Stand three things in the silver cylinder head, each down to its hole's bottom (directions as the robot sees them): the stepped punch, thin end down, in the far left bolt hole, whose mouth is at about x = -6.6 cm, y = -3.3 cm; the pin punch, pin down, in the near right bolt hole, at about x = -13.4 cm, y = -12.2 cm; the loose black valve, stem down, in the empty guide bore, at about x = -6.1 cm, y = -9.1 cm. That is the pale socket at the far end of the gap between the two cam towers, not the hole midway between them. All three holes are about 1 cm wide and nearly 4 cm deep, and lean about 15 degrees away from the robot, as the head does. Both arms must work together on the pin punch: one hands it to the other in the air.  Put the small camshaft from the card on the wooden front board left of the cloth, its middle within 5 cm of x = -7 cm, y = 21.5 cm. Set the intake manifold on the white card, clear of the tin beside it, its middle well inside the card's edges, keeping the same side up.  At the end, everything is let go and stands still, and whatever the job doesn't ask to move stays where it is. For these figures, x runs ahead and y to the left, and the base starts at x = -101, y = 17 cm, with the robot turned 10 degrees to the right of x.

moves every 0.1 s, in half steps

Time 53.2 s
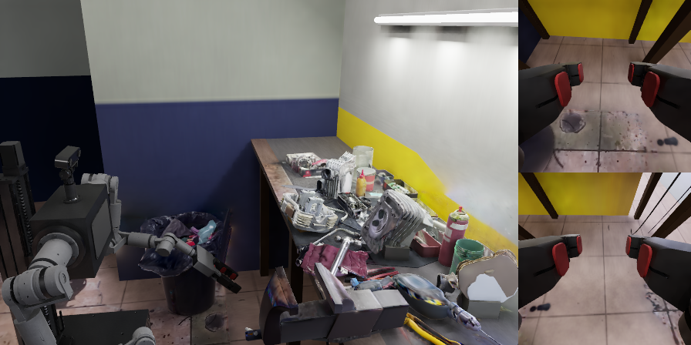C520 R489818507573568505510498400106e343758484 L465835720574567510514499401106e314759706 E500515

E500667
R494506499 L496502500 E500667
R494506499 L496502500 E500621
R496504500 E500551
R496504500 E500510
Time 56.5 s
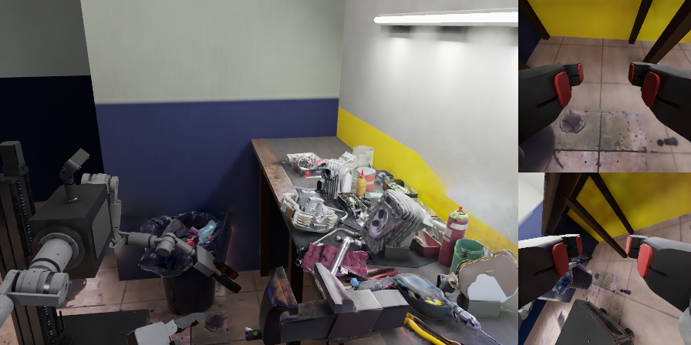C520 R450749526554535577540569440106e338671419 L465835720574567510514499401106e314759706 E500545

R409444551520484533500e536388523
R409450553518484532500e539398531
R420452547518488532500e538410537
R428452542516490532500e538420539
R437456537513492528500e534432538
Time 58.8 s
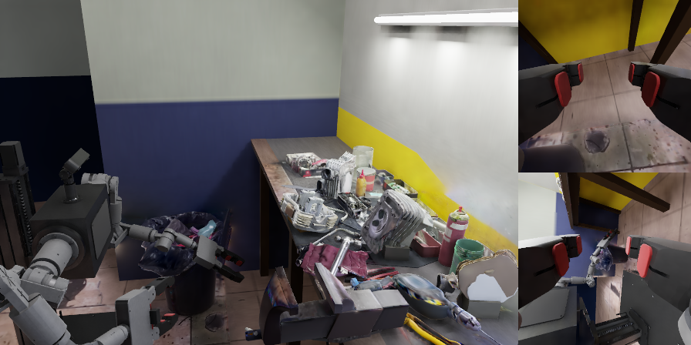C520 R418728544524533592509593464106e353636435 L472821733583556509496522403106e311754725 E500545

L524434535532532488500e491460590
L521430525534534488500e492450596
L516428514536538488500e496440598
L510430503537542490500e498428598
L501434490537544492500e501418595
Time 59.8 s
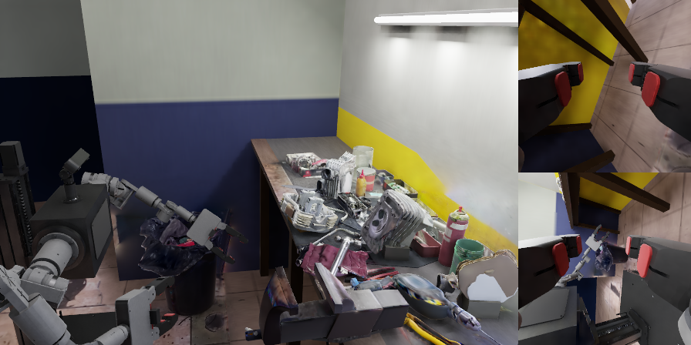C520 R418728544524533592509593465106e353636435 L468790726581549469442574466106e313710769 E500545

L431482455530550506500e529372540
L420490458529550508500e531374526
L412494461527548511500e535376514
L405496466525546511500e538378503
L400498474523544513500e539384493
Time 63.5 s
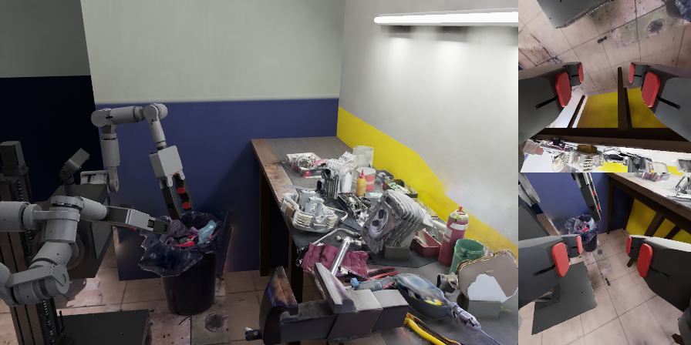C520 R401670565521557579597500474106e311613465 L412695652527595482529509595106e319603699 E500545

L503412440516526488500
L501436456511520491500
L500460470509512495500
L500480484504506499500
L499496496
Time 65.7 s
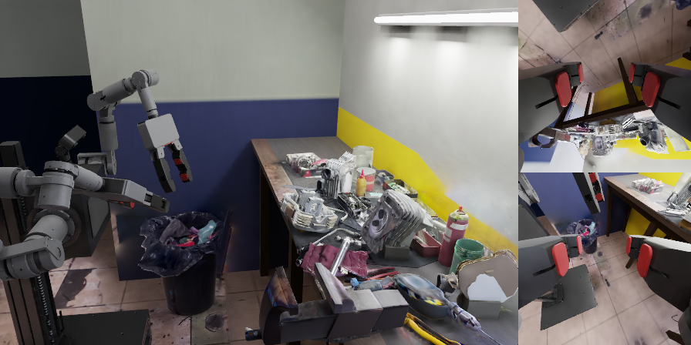C520 R401647565521557579597500474106e311590465 L413659643530594486541500591106e322581689 E500545

R500466500e502466500 L500464500e498466500
R500464500e502466500 L498466500e498466500
R500464500e502464500 L500466498e498466502
R500466500e502464500 L500464500e500464502
R500466500e502464500 L500464500e500466502
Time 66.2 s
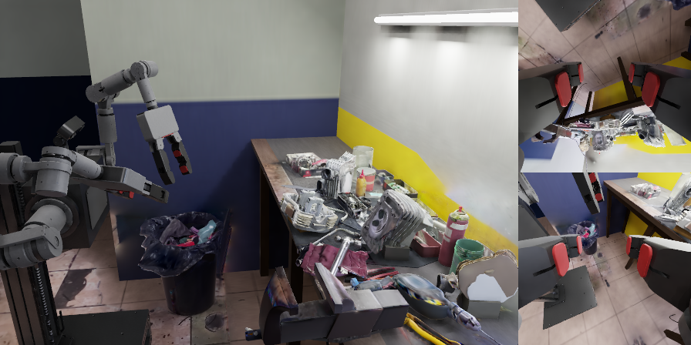C520 R401639565522557579597500474106e311582465 L413652643530594486541500591106e322573689 E500545

R500464500e502466500 L500464500e498466500
R500464502e502466500 L500466500e498466500
R500464502e502464500 L500466500e498466502
R500466500e502464500 L500464500e498464502
R500466500e500464500 L500464500e500466500
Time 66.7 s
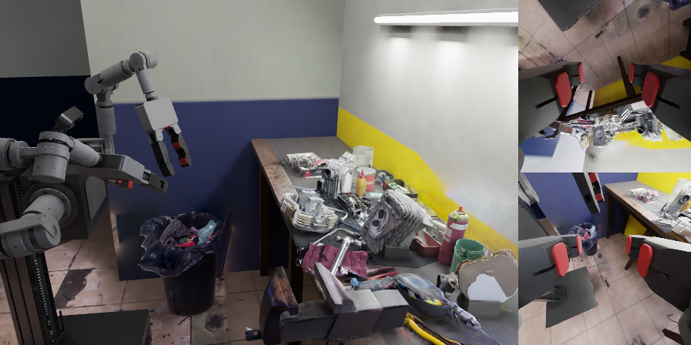C520 R401630565521557579597500474106e311572465 L413642643530594486541500591106e322563689 E500545

R500464500e500466500 L500466500e500466502
R500464500e500466500 L500466500e498466502
R500464500e502464500 L500464500e498466500
R500466500e502464500 L500464500e498466500
R500466500e502466500 L500466498e498466502
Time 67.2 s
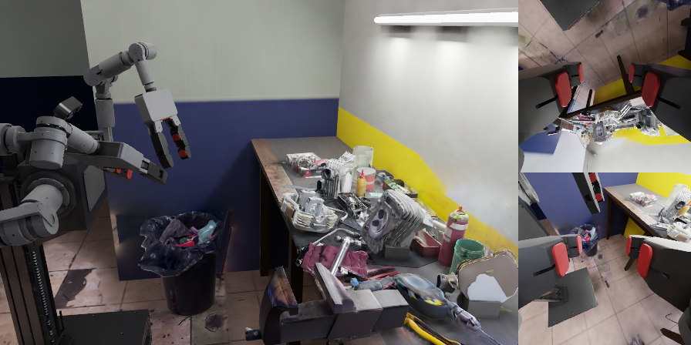C520 R401622565521557579597500474106e311564465 L413634643530594486541500591106e322555689 E500545

R500464500e502466500 L500466498e498466502
R500464500e502464500 L500464500e498466502
R500466500e500464500 L500464500e498464502
R500464500e500466500 L500464500e498466502
R500464500e500466500 L500464500e498466502
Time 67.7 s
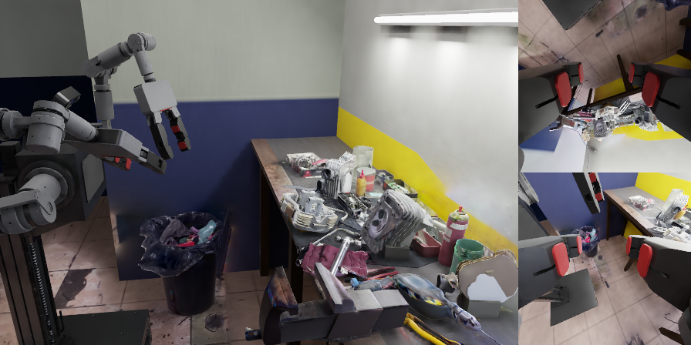C520 R401612565521557579597500474106e311555464 L413624643531594486541500591106e322546689 E500545

R498466502e500466500 L500466500e498466502
R500466500e502466500 L500466500e498466502
R500466500e502466500 L498466500e498466500
R500468500e502468500 L498468500e498470500
R500482500e502482500 L500482500e498482500
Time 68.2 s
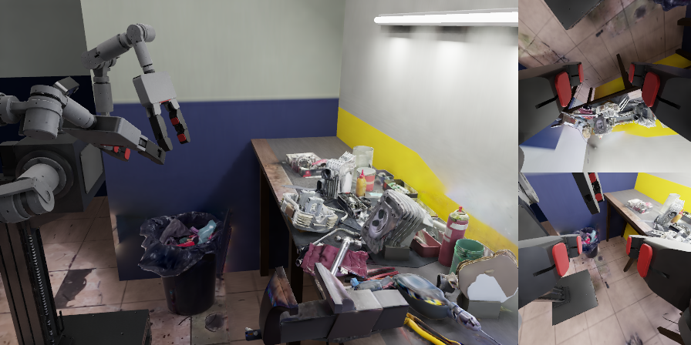C520 R401604565521557579597500474106e311547464 L413617643530594486541500591106e322538689 E500545

R500494500e502494500 L500496500e498494502
Re502498500 Le500500502
Re502498500 Le500500500
Re502500500 Le500500500
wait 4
B505499500
B510498500
B514496500
B518495500
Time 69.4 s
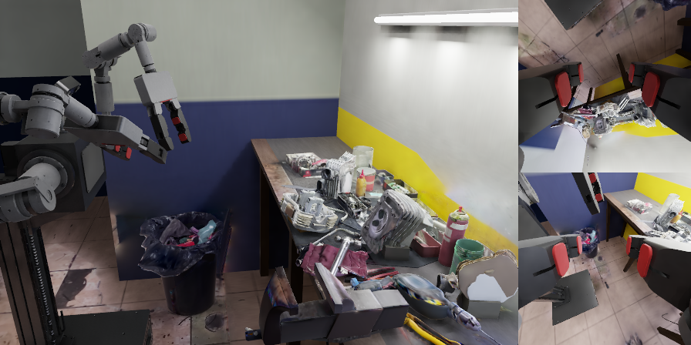C520 R403604565521557579597500474106e313547464 L414617643530594486541500591106e324538689 E500545

B519494500
B519494500
B519494501
B519494500
B519494501
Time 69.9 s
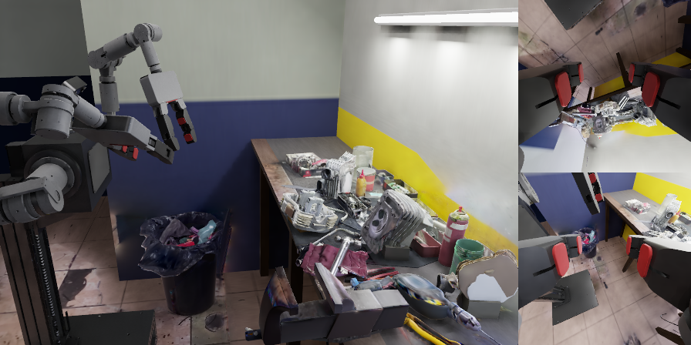C520 R409604564521557579597500474106e318547463 L420617642530594486541500591106e330538688 E500545

B520494501
B520495501
B520495500
B519495500
B519494500
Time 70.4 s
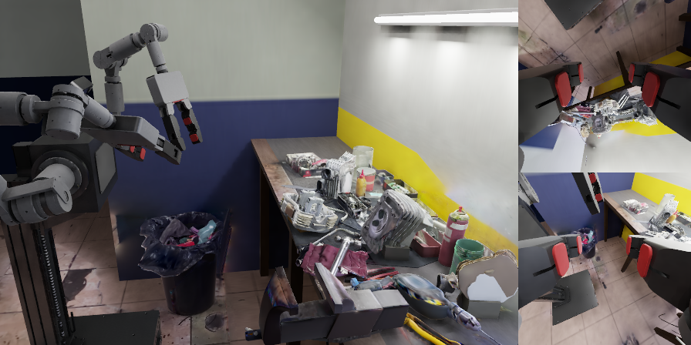C520 R415604563521557579597500474106e325547463 L426617642530594486541500591106e336538687 E500545

B519494501
B519494501
B520494501
B520494500
B520494500
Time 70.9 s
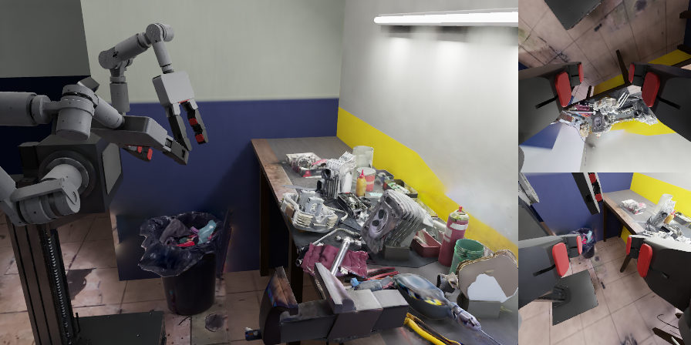C520 R420604562521557579597500474106e330547462 L432617641530594486541500591106e341538686 E500545

B519494501
B519494501
B519494501
B519494500
B519494500
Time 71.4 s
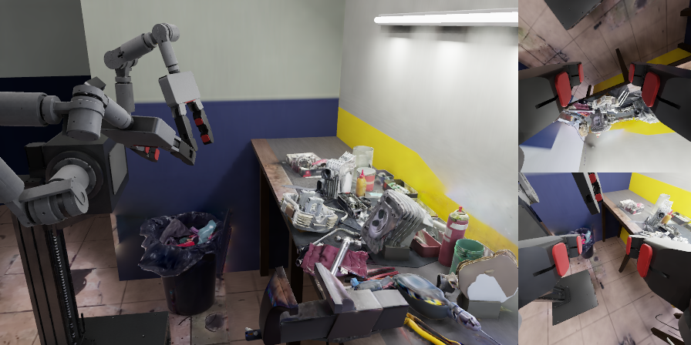C520 R426604561521557579597500474106e336547461 L438617640530594486541500591106e347538685 E500545

B520494500
B520494501
B520495501
B519495501
B519495501
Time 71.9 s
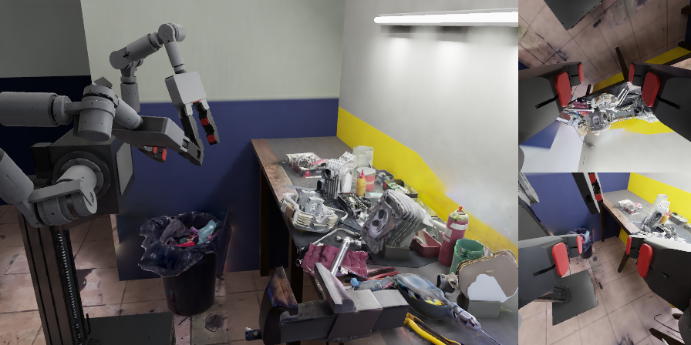C520 R433604561521557579597500474106e343547460 L444617639530594486541500591106e354538684 E500545

B519494501
B519494501
B520494501
B520494501
B520494501
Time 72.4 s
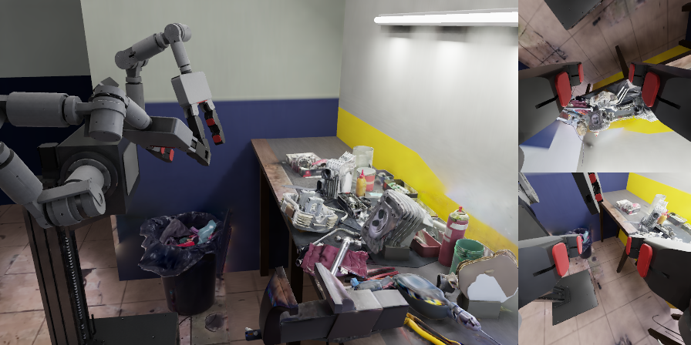C520 R439604560521557579597500474106e349547459 L450617638530594486541500591106e360538683 E500545

B519494501
B519494501
B519494501
B519494501
B520494501
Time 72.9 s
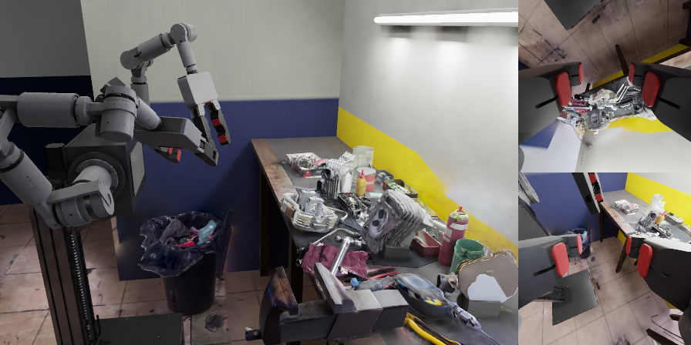C520 R445604559521557579597500474106e355547458 L456617637530594486541500591106e366538682 E500545

B520494501
B520494501
B519494501
B519495501
B519495501
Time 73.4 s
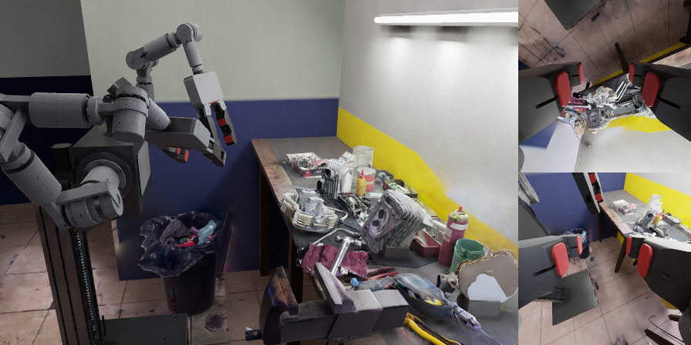C520 R451604558521557579597500474106e361547457 L462617637530594487541500591106e372538682 E500545

B519495501
B519494501
B519494501
B520494501
B520494501
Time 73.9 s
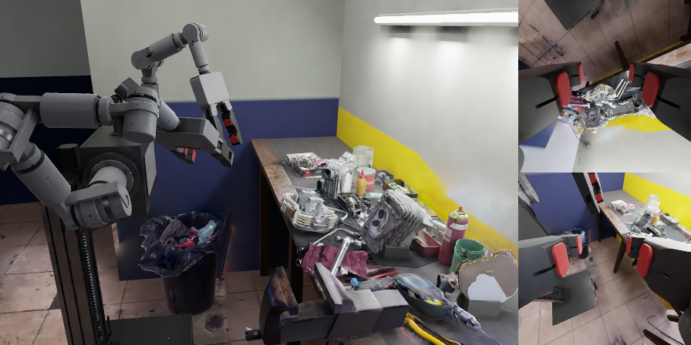C520 R457604558521557579597500474106e367547456 L468617636530594487541500591106e377538681 E500545

B520494501
B520494500
B519494500
B519494501
B519494501
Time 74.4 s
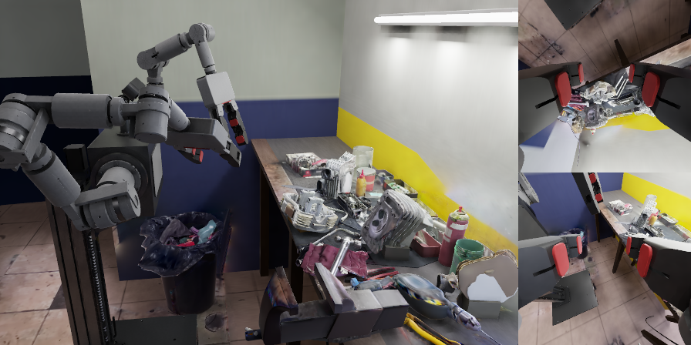C520 R462604557521557579597500475106e373547455 L473617635530594487541500591106e383538680 E500545

B519494501
B519494501
B519494501
B520495501
B520495501
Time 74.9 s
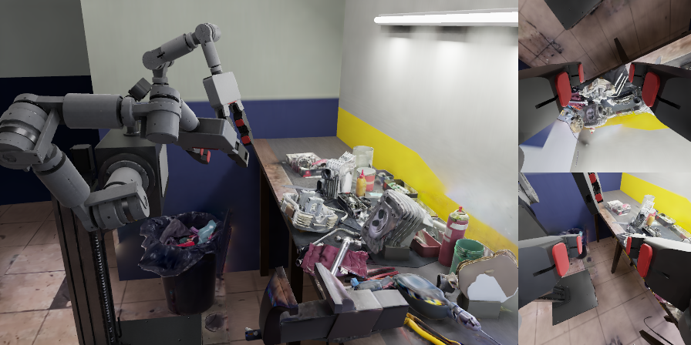C520 R469604556521557579597500475106e380547454 L480617634530594487540500591106e389538679 E500545

B520495501
B519494501
B519494501
B519494501
B519494501
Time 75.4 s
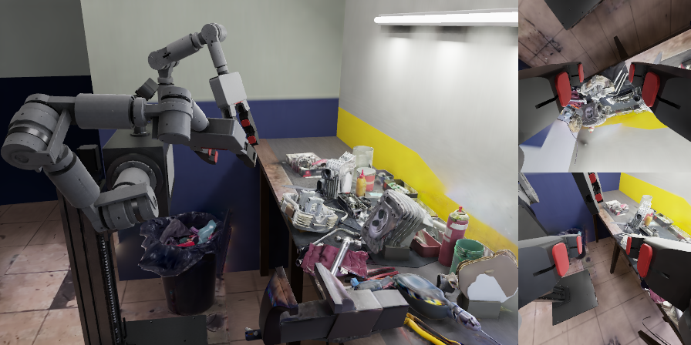C520 R475604555521557579597500475106e386547454 L486617634530594487540500592106e395538678 E500545

B520494501
B520494501
B520494501
B519494501
B519494501
